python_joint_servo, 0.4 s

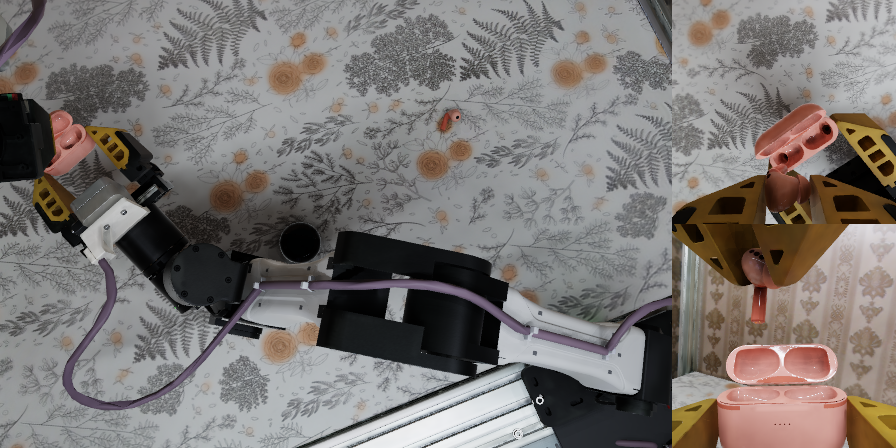R joints 56 147 87 82 34 -21, 405 167 156, 89 36 30, 33 -93 14, 60. L joints -19 107 113 -74 0 1, 406 185 227, 35 -10 -93, -28 -96 0, 20. Camera 133 -6 762, 18 -8 -98, -36 -93 1
right.servo_j([0.977, 2.565, 1.522, 1.425, 0.592, -0.366])
right.gripper.move(0.060)
left.servo_j([-0.335, 1.872, 1.977, -1.296, 0.003, 0.012])
left.gripper.move(0.020)

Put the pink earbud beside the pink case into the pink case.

right.gripper.move(0.054)
left.servo_j([-0.391, 1.926, 2.026, -1.357, -0.147, -0.368])
left.gripper.move(0.014)
